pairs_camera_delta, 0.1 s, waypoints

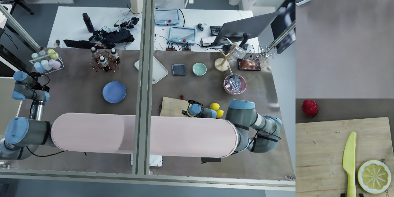R 357 147 1607, 5 23 97, 96 25 -10, 26. L -886 -62 1543, -2 31 95, 100 1 1, 88. Camera 1608, -1 -35 -94

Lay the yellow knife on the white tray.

R: position x=+0 y=+5 z=+13 rotation rx=+0.1 ry=+0.0 rz=-0.1 grip=+1 | L: grip=+1
